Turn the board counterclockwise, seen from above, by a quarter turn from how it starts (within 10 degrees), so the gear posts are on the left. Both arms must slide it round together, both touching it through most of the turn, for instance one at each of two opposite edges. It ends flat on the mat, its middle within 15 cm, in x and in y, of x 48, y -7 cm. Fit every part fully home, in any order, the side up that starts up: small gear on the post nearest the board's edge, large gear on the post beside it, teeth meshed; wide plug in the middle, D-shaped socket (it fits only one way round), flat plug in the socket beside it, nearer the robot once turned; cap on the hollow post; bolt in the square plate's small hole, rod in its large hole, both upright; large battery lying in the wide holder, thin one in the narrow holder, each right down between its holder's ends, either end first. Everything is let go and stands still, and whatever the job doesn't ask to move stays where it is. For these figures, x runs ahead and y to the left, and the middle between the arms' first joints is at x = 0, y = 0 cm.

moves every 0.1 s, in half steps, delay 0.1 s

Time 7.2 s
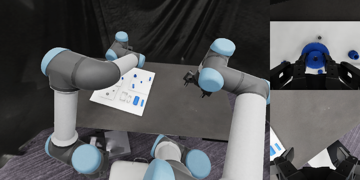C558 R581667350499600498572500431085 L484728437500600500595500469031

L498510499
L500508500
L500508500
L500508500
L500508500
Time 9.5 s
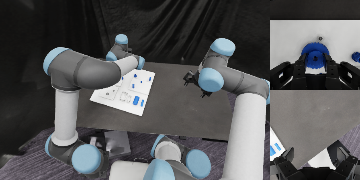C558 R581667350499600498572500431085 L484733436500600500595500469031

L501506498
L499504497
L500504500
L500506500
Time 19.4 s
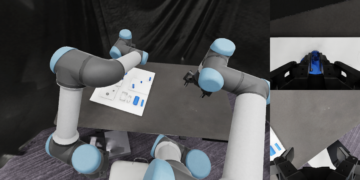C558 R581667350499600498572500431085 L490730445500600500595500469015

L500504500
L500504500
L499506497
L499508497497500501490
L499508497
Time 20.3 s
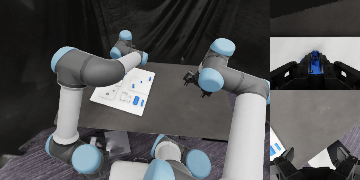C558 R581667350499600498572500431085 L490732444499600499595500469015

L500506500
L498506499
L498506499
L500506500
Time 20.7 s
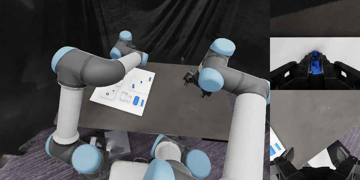C558 R581667350499600498572500431085 L489733444499600499595500469015

L500504500
L500504500
L500504500
L501506503
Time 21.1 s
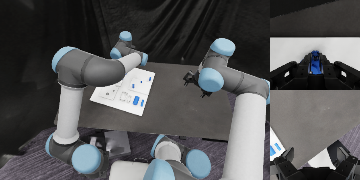C558 R581667350499600498572500431085 L489733444499600499595500469015

hold
hold
hold
hold
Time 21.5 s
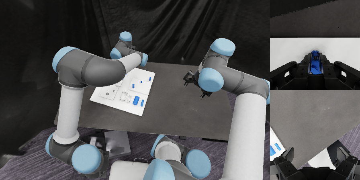C558 R581667350499600498572500431085 L490734445499600499595500469015

L502500501
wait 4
L500500500501500498514
L500500500501500498512
L500498500501500498512
hold
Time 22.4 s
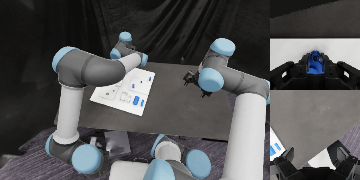C558 R581667350499600498572500431085 L490734445500600499595500469027

L501486503
L503476506503500499500
L502450505
L500432500
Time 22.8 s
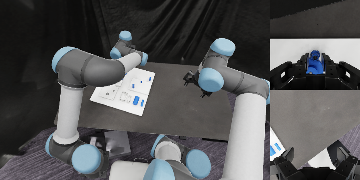C558 R581667350499600498572500431085 L490731445500600500595500469027

L498446499
L500476500
L501496503
L501496503
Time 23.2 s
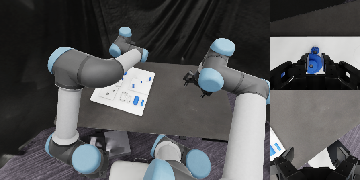C558 R581667350499600498572500431085 L490725445500600501595500469027

L501496503
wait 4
L529502488
L602508455500496500500
L685516409
L729520371499494502500
L713520363
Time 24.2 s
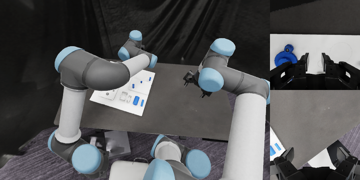C558 R581667350499600498572500431085 L517727432500600501596500471027

L646514394499496502500
L565508447
L513504484
L497502496
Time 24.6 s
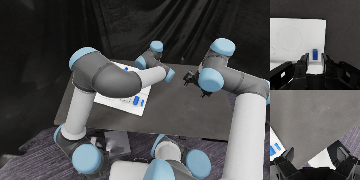C558 R581667350499600498572500431085 L536728419500600500596500473027

hold
hold
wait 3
L500510500
L499518497500498500500
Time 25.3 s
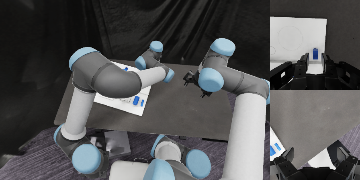C558 R581667350499600498572500431085 L535729418500600500596500473027

L501526498
L500528500
L502522501
L500514500
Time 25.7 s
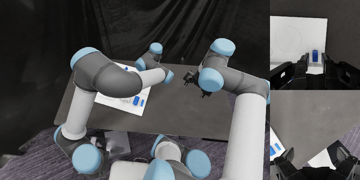C558 R581667350499600498572500431085 L536732419500600500597500474027

L498508499
L498508499
L500506500
L500504500
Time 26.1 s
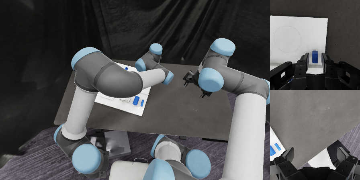C558 R581667350499600498572500431085 L536733418500600500597500474027

hold
hold
hold
hold
L500500500500500500474
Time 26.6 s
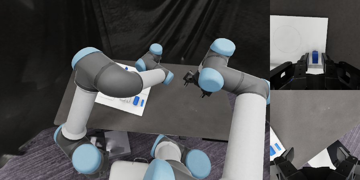C558 R581667350499600498572500431085 L535733418499600500597501474027

L500500500500500500474
L500500500500500500476
L500500500500500500489
L501494503501500498489
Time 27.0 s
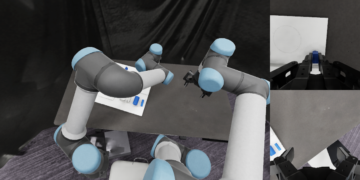C558 R581667350499600498572500431085 L536733418500600500597500474012

L504488505501500498489
L503454504
L502424501
L502400501
L502398501
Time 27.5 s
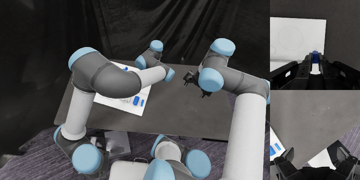C558 R581667350499600498572500431085 L536723419500600500597500474012

L502432501
L502466501
L502492501
L502494501
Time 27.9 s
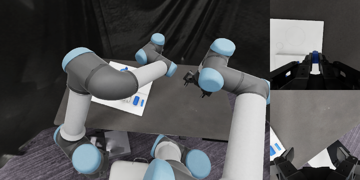C558 R581667350499600498572500431085 L536715419500600500597500474012

L502494501
L502494501
L501496498
L501496498
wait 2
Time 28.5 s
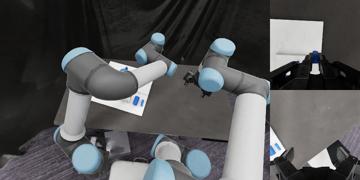C558 R581667350499600498572500431085 L536715419500600500597500474012

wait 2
L470508504
L390524514500502500490
L288546513500504500490
L216560497499506502490
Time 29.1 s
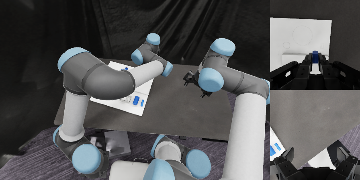C558 R581667350499600498572500431085 L518718421500600500596500473012

L203562469499506502490
L238556450
L325538453500504500490
L418518474
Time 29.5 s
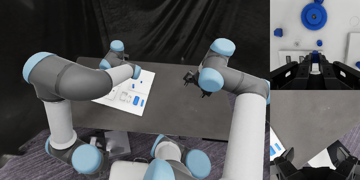C558 R581667350499600498572500431085 L475728415500600500595500470012

L479504493
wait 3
L499504497
L499506497
L499506497
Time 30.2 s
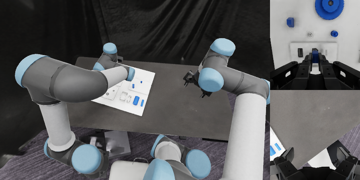C558 R581667350499600498572500431085 L469729413500600500595500469012

L498506499
L498508499
L498510499
L499510497
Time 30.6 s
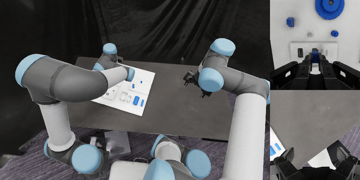C558 R581667350499600498572500431085 L468730413500600500595500469012

L499510497
L499508497
L498508499
L498508499
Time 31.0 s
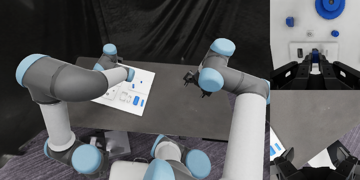C558 R581667350499600498572500431085 L468730413500600500595500469012

L500508500
L501506498
L501506498
L500506500
L500506500
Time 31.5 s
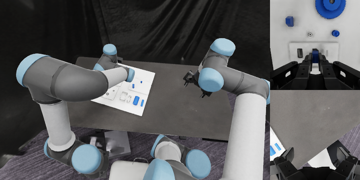C558 R581667350499600498572500431085 L468731412500600500595500469012

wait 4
L500502500
hold
hold
L500502500
hold
hold
hold
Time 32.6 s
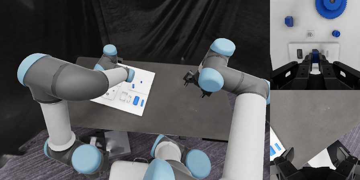C558 R581667350499600498572500431085 L468732413500600500595500469012

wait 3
L500502500
hold
L500506500
L499508497
L498510499
L500508500
L502506501
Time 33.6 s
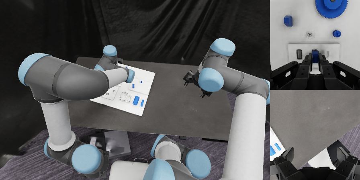C558 R581667350499600498572500431085 L468733412500600500595500469012

L502504501
hold
hold
L500500500500500500514
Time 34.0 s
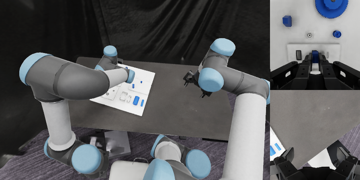C558 R581667350499600498572500431085 L468734413500600500595500469012

L500500500500500500513
L500500500500500500513
L500498500
L501488503
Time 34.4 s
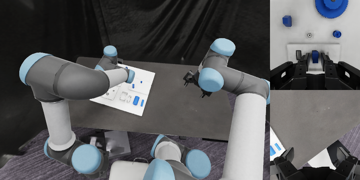C558 R581667350499600498572500431085 L468734412500600500595500469025

L503476506501500498500
L502462505
L501452503
L499464502
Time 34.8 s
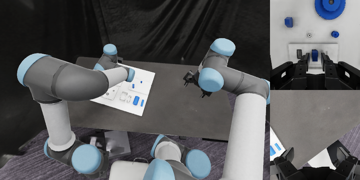C558 R581667350499600498572500431085 L469729413500600500595500469025

L500480504
L500494504
L500494504
L501496503
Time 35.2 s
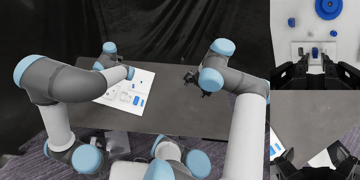C558 R581667350499600498572500431085 L469727413500600500595500469025

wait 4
L493500526
L474504586
L455512635
L453516625
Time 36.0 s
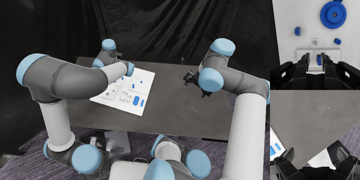C558 R581667350499600498572500431085 L465727426500600501595500469025

L473514563
L491508516
L499506497
L499504497
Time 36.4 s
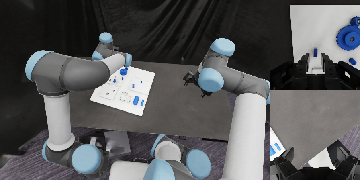C558 R581667350499600498572500431085 L461728434500600501595500469025

L499506497
L499506497
L501504498
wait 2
L499512497497504501500
L500520496497508501500
L499518497497508501500
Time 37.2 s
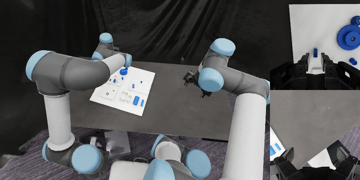C558 R581667350499600498572500431085 L461730434500600499594500467025

L502514501
L501516503
L503516504
L502510501
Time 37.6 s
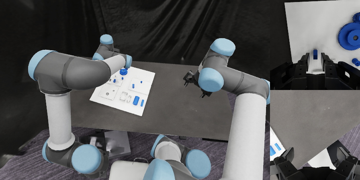C558 R581667350499600498572500431085 L461733434500600499594500465025

L502506501
hold
L502504501
hold
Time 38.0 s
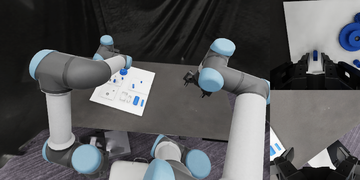C558 R581667350499600498572500431085 L461733434500600499594500465025

hold
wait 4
L500500500502500501476
L500500500502500501476
L500500500502500501478
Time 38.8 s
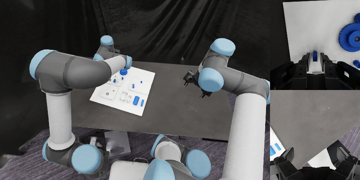C558 R581667350499600498572500431085 L462734434500600500594500465009

L500496500500500500491
L501492503501500498491
L502486505503500499491
L502470505
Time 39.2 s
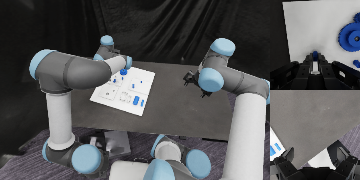C558 R581667350499600498572500431085 L462733434500600500594500465009

L500456504
L499464502
L498480504
L498494504
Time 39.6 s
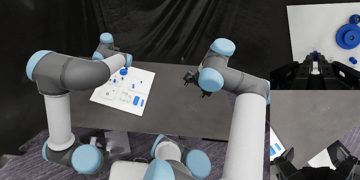C558 R581667350499600498572500431085 L462728434500600500594500465009

L499494502
L501496503
L499496502
hold
hold
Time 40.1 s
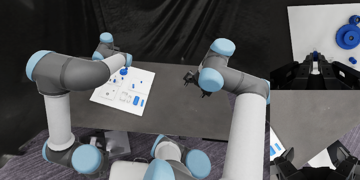C558 R581667350499600498572500431085 L462728434500600501594500465009

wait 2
L498500478500498500491
L494504426498494499491
L488508380498492499491
L488508387500494500491
L494504440
